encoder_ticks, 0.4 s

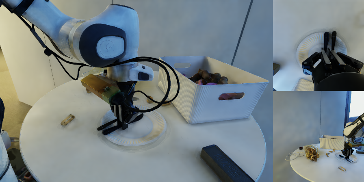R joints -16 -30 -12 -161 -9 132 2, 309 -160 19, 0 0 -100, 40 91 0, 21. Camera -62 -355 346, 83 33 -44, 39 -92 4
1863,1710,1911,218,1950,3554,2075,21

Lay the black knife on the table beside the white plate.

1865,1714,1910,226,1952,3550,2070,21
